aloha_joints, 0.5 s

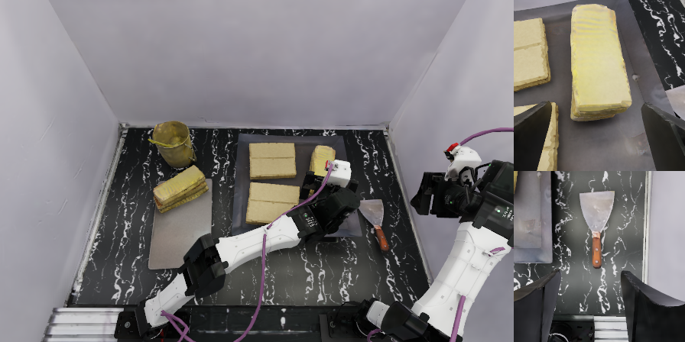R joints -35 75 99 -76 -24 -25, 253 -416 328, 69 -1 -72, -1 -100 0, 59. L joints -66 132 124 -19 -50 -20, 352 -193 226, 93 -21 -29, -22 -98 1, 87. Camera -82 31 985, 53 -2 -85, 0 -100 3
[-1.146, 2.303, 2.160, -0.329, -0.865, -0.341, 0.98, -0.612, 1.310, 1.720, -1.328, -0.423, -0.443, 0.67]

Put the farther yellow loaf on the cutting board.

[-1.185, 2.347, 1.957, 0.000, -1.001, -0.153, 0.99, -0.612, 1.310, 1.720, -1.328, -0.423, -0.443, 0.68]
